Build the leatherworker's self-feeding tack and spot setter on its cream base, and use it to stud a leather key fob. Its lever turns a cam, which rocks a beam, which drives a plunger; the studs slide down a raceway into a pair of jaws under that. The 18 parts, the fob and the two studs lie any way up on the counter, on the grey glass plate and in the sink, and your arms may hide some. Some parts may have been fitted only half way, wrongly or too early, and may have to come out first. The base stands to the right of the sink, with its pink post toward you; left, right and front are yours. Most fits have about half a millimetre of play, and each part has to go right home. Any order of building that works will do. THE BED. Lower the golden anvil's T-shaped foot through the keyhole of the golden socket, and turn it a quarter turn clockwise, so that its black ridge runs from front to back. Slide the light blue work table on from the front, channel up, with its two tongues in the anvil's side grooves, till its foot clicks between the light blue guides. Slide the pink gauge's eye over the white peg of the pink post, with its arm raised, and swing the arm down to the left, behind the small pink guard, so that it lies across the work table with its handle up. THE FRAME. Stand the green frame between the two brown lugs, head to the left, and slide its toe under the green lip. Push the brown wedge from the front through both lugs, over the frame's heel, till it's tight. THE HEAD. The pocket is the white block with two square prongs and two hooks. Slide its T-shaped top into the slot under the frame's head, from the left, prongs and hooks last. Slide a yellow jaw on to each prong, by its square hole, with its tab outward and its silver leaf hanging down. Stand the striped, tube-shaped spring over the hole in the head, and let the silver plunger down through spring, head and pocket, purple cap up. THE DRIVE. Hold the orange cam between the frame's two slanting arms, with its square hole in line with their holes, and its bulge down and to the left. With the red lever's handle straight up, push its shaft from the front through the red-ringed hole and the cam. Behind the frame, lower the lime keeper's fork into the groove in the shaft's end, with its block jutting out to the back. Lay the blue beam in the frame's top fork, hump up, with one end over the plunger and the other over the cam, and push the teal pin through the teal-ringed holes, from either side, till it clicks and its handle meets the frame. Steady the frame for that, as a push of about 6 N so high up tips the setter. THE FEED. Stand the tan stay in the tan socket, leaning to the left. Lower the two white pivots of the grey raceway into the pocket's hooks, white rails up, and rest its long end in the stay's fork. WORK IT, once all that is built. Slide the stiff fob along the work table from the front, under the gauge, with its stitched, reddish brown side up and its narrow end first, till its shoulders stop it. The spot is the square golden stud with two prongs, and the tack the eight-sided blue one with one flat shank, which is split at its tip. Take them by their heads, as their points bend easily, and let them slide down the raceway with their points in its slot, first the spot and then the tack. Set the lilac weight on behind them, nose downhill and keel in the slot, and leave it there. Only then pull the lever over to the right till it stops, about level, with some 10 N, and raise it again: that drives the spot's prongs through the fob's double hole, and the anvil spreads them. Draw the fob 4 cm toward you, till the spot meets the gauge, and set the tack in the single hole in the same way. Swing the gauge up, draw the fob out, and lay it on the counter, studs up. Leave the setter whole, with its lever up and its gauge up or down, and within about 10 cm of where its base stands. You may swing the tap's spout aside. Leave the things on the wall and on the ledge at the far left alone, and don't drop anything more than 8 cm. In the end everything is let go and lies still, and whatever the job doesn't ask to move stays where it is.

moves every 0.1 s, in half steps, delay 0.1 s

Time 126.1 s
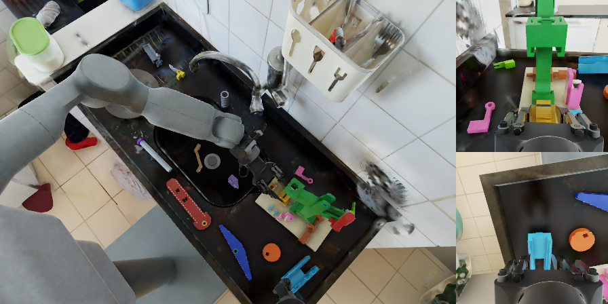C570 R546710228527594520442499582037e524567155 L549723292566549443434501424041e425636342

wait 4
R499516499493498510528 L491494508
R494532497487498518528 L482486516
R501540499484500521520 L469472531
R497542497484500521505e536540530 L460464537
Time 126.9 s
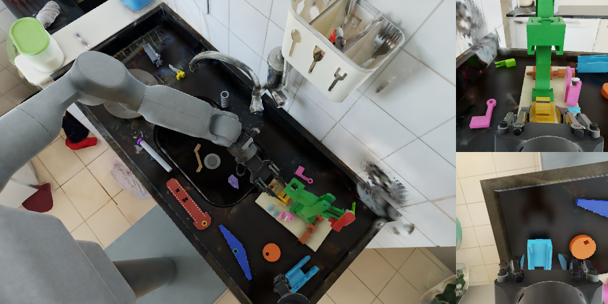C570 R544714228519597514442499581062e526569158 L546721294566549443435500424041e423635344

R501548499487498515500e535548523 L455462539
R500550500492500512500 L456466532
R497546497493502510500 L462472527
R500530497495500507500 L477482516e470496512
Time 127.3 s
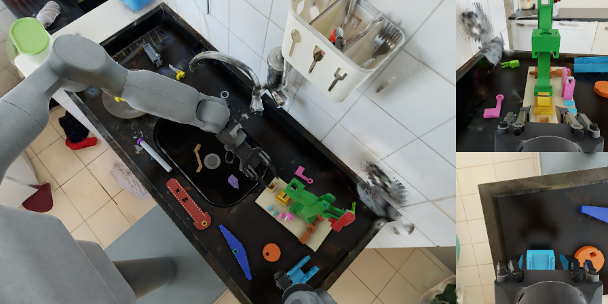C570 R544722227508599506441500581065e532575163 L538714302567549443435500424041e414629349

R500516500 L481486515e474500508
R503510500 L483482511
R501506501 L483486513
R503506503 L488486511
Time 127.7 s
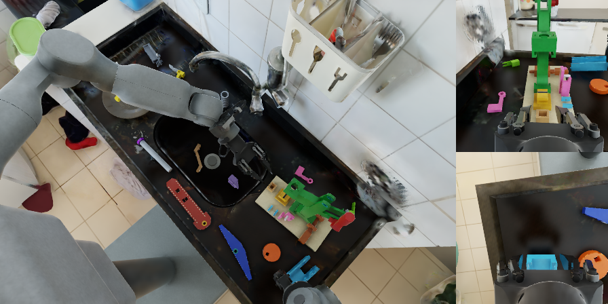C570 R544726227506600504441500581065e534577166 L533712305566549443435500424041e408628351

R503504503e502510496 L490488510
R501504501e503510494 L491490508
R500504500 L493492507
R501504501 L493492507
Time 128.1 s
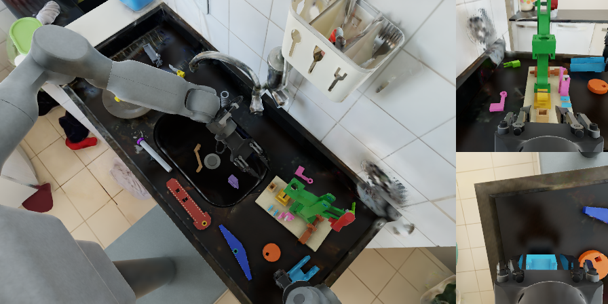C570 R544726227506600505441500581065e535579166 L531710307566549443435500424041e406627352

R503504500 L491492508
R503504500 L493492507
L496496504
hold
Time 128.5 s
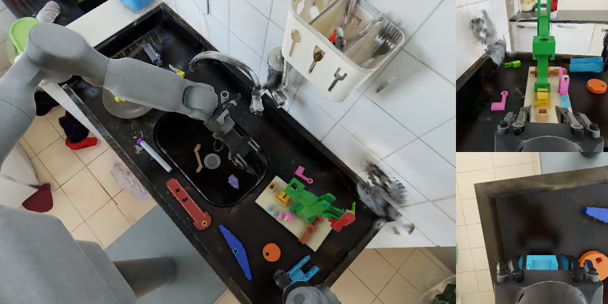C570 R544727227506600504441500581065e535579166 L530709308566548443435500424041e404626353

hold
hold
hold
hold
R501498501
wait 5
R501500501500500500460
R500500500500500500460
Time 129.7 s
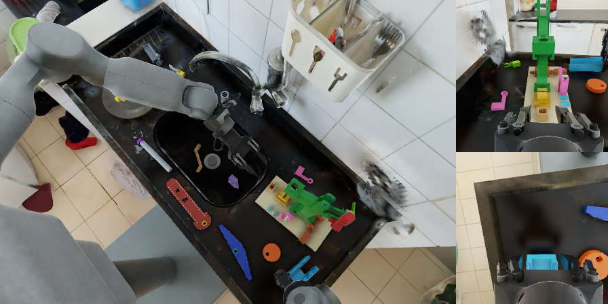C570 R544727227506600505441500581060e535579166 L530708308566549443435500424041e404626353

R500500500500500500460
R499502499500500500460
R499502499500500500460
R499500499500500500460
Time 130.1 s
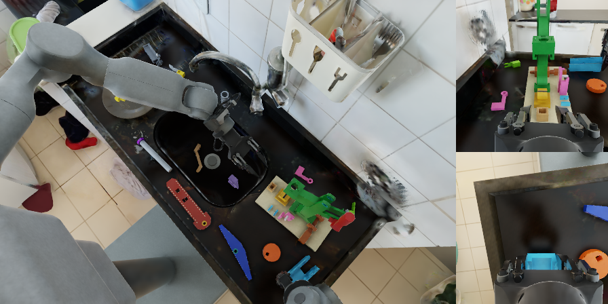C570 R545727227506600505441500581048e535579166 L530708308566549443435500424041e404626353

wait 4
R500492500
R500484500
R501464501
R503450503
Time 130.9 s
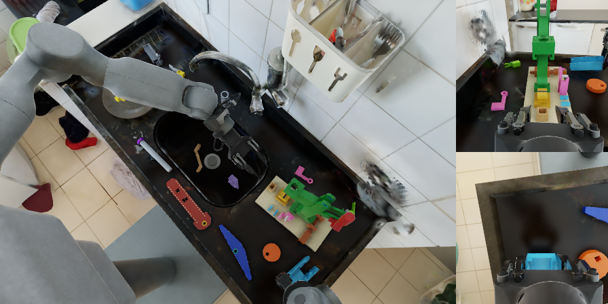C570 R544725227506600504441500581048e534578165 L530708308566549443435500424041e404626353

R477456513500494497490
R450468522500486497490
R427476524499480501490e498490507
R457482518499486501490e500496503
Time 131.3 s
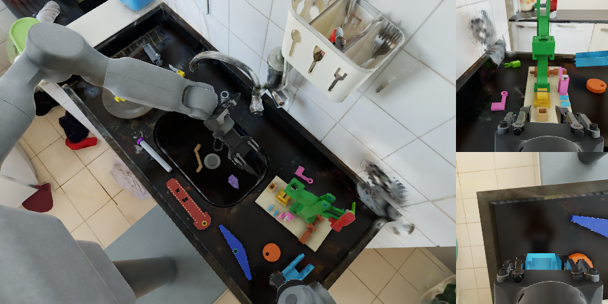C570 R537718229506600504437501577048e532574164 L530708308566549443435500424041e404626353

R462484527500486500490
R455484537499482499490
R439480546500476500490
R462488530500484500490
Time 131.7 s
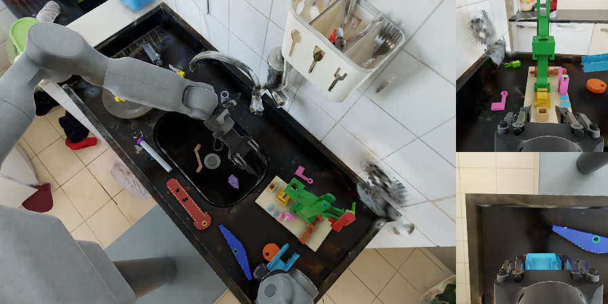C570 R528715234505600504428501570048e532572167 L530708308566549443435500424041e404626353

R472498537504486499490
R470506553507484496490
R459508565509478497490
R476520566509486495490e522526553
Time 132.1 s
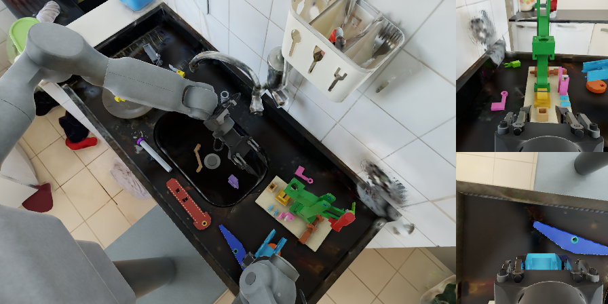C570 R521714243506599509421500561048e534572175 L530708308566549443435500424041e404626353

R496530566510498493490e525536553
R502536561510504493490
R503524541507502496490
R506518533503502497490
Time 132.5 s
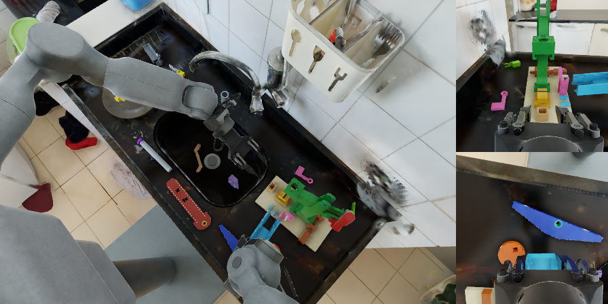C570 R520719256510598516420499560048e538577185 L530708308566549443435500424041e404626353

R514514536504506496490
R513514534503506494490
R516510535503504494490
R520504536506504495490
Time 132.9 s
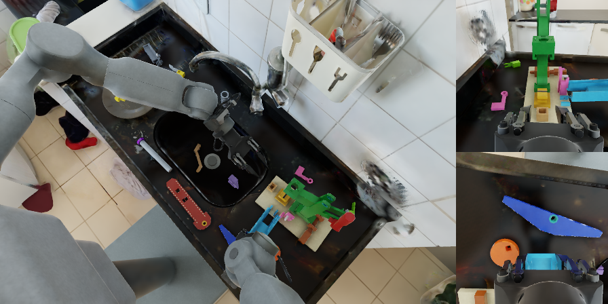C570 R520723259512598516422499563048e539580191 L530708308566549443435500424041e404626353

R524498538506504495490
R527496538506504495490
R530494541507502493490
R515500522
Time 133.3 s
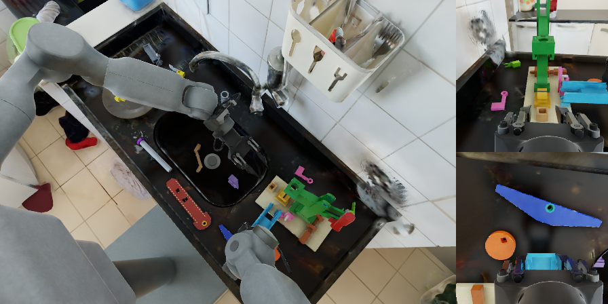C570 R523724264514597518424499565048e540581194 L530708308566549443435500424041e404626353

R507504513501502499490
R507504513
R504502510
R503500506
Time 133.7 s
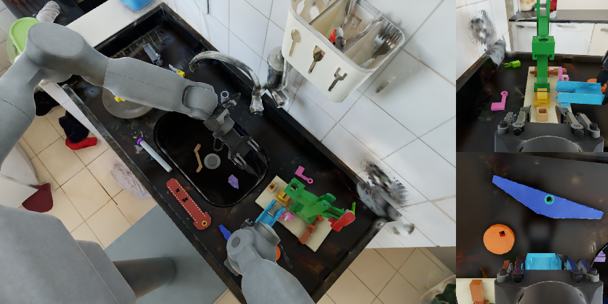C570 R524724266515597519424499565048e540582196 L530708308566549443435500424041e404626353

R501498504
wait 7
R503500506
R505502509499500501490
R507502510497500503490
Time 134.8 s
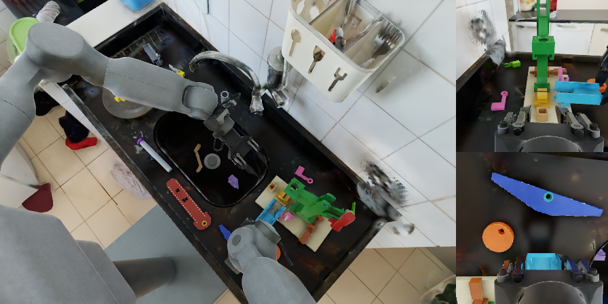C570 R525724268515597519424499565048e540582196 L530708308566549443435500424041e404626353

R508502509496500504490
R507502510
R508502512497498503490
R504502507
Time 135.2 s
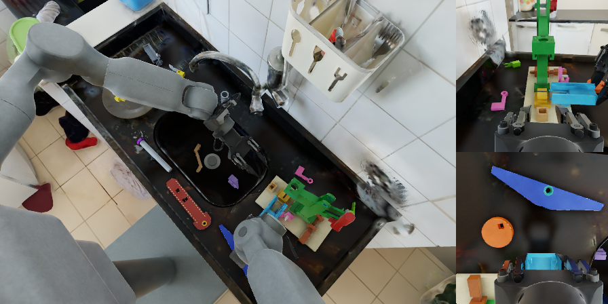C570 R526725269513598516424499565048e540582198 L530708308566549443435500424041e404626353

R508500509
R504502504
R504502504
R504502504
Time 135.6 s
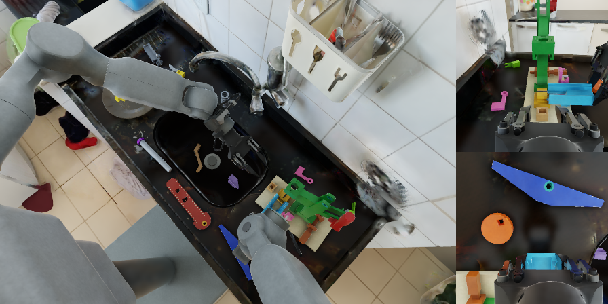C570 R527725271512598516424499565048e539582199 L530708308566549443435500424041e404626353

R503500506
hold
hold
hold
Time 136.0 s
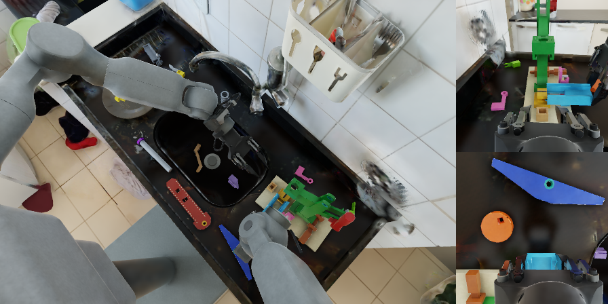C570 R528725271512598516424499565048e539582200 L530708308566549443435500424041e404626353

hold
R504500507
R509500513
R513498517
R513498517497500500490
R516500520
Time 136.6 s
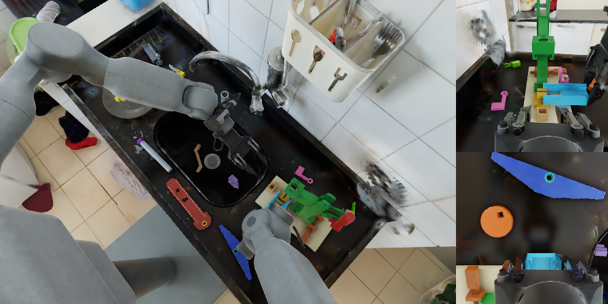C570 R530725273512598515424500565048e539582201 L530708308566549443435500424041e404626353

R519500523
R511502515501500499490
R508502512
R508502512
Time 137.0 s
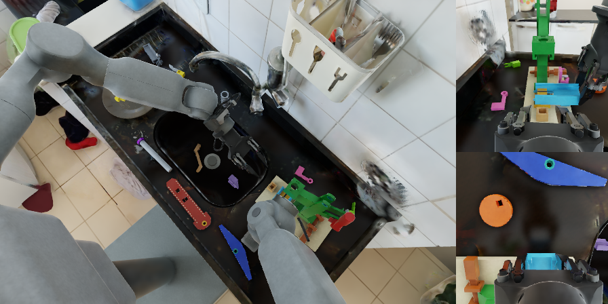C570 R533725277513598515424500565048e539583204 L530708308566549443435500424041e404626353

R509500513
R509500513
R509502513
R508500509
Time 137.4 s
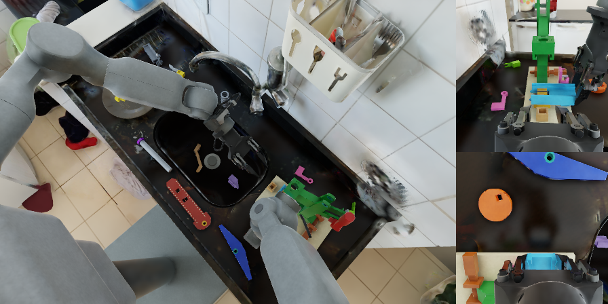C570 R534725279513598515424500565048e539583205 L530708308566549443435500424041e404626353

R507500507
R507502507
R504502504
R503500506
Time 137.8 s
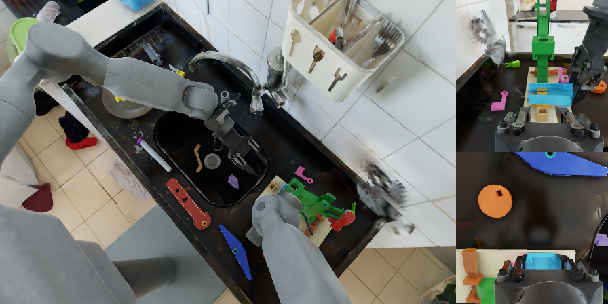C570 R535725279513598514424500565048e539583206 L530708308566549443435500424041e404626353

R501500504
R501502501e503506492
R501502501e503506492
R500500503
hold
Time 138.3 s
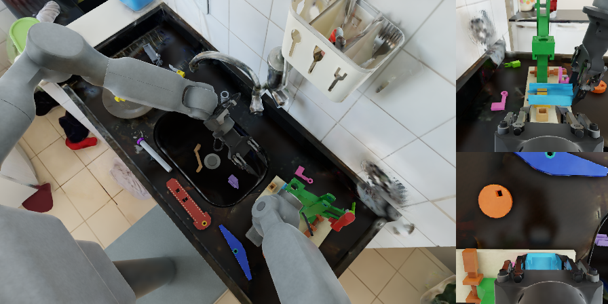C570 R535725279513598514424500565048e539584205 L530708308566549443435500424041e404626353

hold
R501502501503500500515
R501502501503500500515
R501500501503500500513
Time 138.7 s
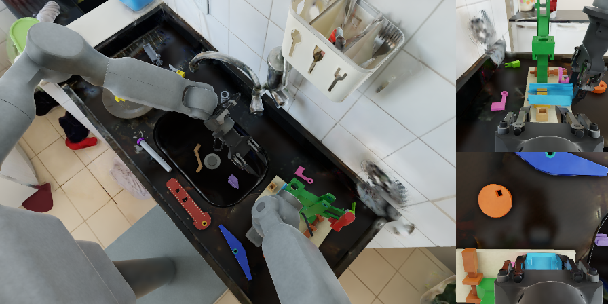C570 R535725280513598515424500564053e539584205 L530708308566549443435500424041e404626353

R501500499
hold
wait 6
R500486497
R497472494
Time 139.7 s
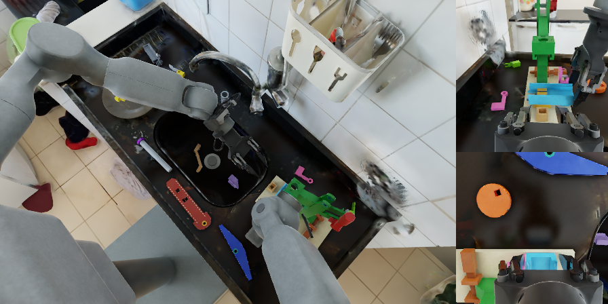C570 R535725280513598516424499564061e539584204 L530708308566549443435500424042e404626353

R495450491
R489438488
R482430519502514496500
R476430547505528493500
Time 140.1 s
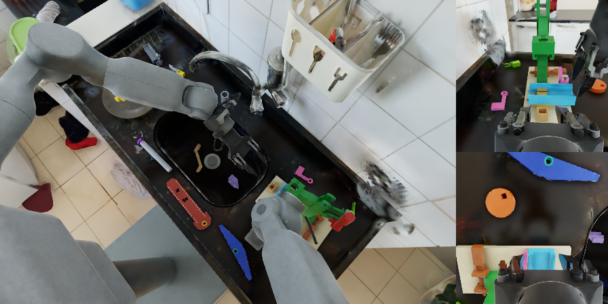C570 R534715278514598515426500567061e538579201 L530708308566549443435500424042e404626353

R470452550506530492500
R476474533506532492500
R471488513506534495500e499510525
R466492504506534497500e502514523
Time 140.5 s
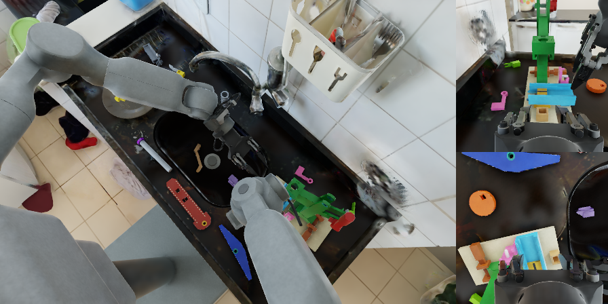C570 R532706286524596516445500583061e536575206 L530708308566549443435500424042e404626353

R454490507504534502500
R451486515503534500500
R465476527504534502500
R479472530504534504500
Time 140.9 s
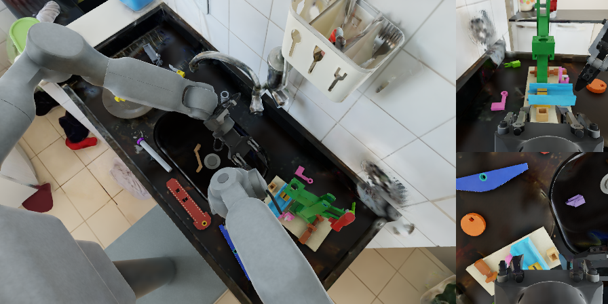C570 R525703288529595512469497595061e535576211 L530708308566549443435500424042e404626353

R503474533503536506500
R513482532503536509500
R517494528504538510500
R515504525504538510500
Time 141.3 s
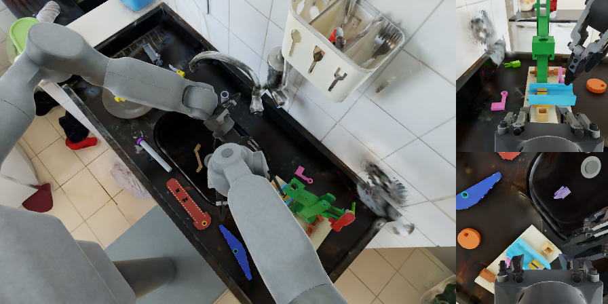C570 R526698294527596507495494600061e534578215 L530708308566549443435500424042e404626353

R516512529501536513500
R519514535501536516500
R531516548502532514500
R538518555502528514500
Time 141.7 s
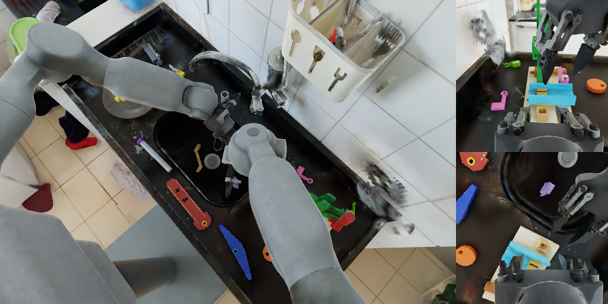C570 R531699300520598502522493597061e535583219 L530708308566549443435500424042e404626353

R531516548500522511500
R531518548500520511500e490524542
R531524554501520513500
R542528557501524513500
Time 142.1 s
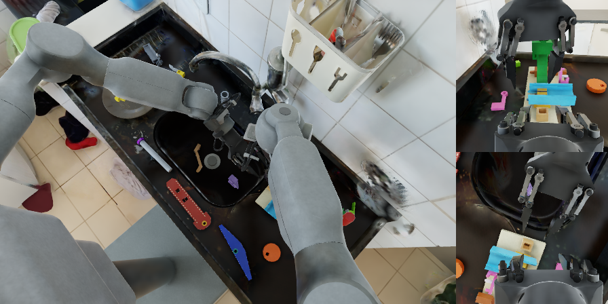C570 R538702310512599500538495592061e534589225 L530708308566549443435500424042e404626353

R521522535500514508500
R523528531501510507500
R530538532501512510500
R544548536500518511500
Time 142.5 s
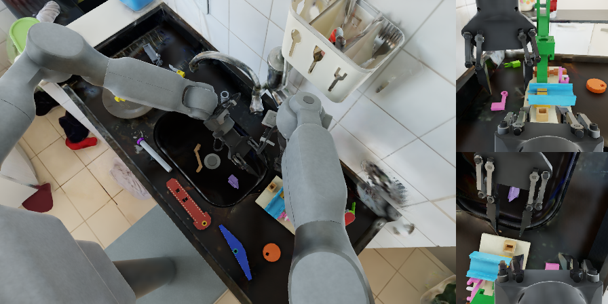C570 R546707317506600500548497587061e533595232 L530708308566549443435500424042e404626353

R522534523498510507500
R528530507500506503500
R551528496501504504500
R500500500500500500500
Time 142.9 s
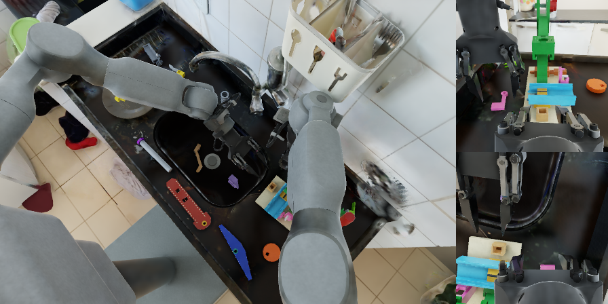C570 R549712320502600499552500585061e531602237 L530708308566549443435500424042e404626353

R500500500500500500500
R506502503
R494506500
R496504498
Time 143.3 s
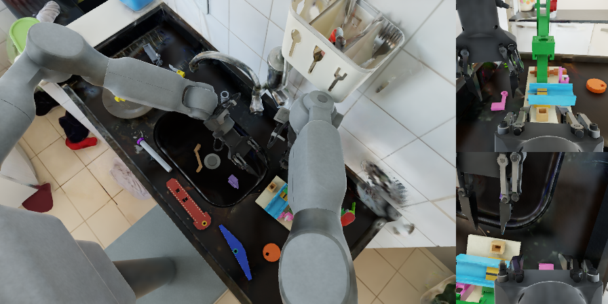C570 R550712320503600499552499585061e531601237 L530708308566549443435500424042e404626353

R496504498
R494488500
R494474500
R496442501
R501414504
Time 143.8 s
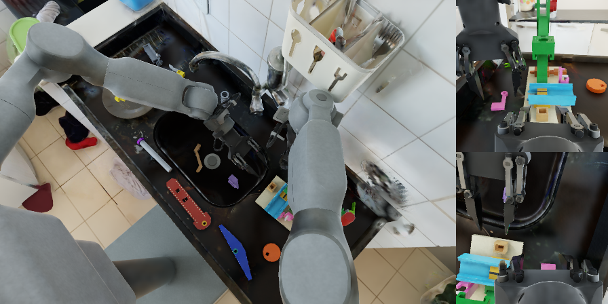C570 R548710319502600498551501586061e531600236 L530708308566549443435500424042e404626353

R520454522504504499500
R536508532506506500500
R500500500500500500500
R500500500
